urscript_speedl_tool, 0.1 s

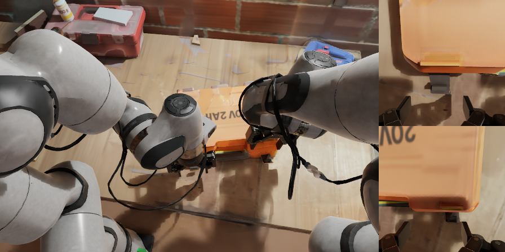R 160 823 427, -20 98 -5, 98 20 5, 78. L -56 875 376, 1 100 -1, 100 -1 9, 78. Camera 915, -7 85 53, 100 8 0

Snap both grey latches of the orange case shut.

speedl(in_tool([-0.018, -0.025, 0.091, -0.13, 0.02, -0.03]), a=5) # right
rq_move(32) # right
speedl(in_tool([-0.002, 0.003, 0.009, 0.02, -0.02, 0.01]), a=5) # left
rq_move(34) # left
